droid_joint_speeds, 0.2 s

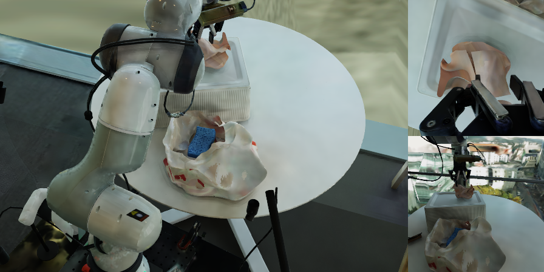R joints 4 38 14 -74 -8 111 -39, 714 175 253, 1 3 -100, -83 56 1, 48. Camera -307 -410 1200, 55 31 -77, 50 -87 1

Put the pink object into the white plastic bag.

[0.00, 0.03, -0.01, -0.05, 0.00, 0.08, 0.02, 0.43]
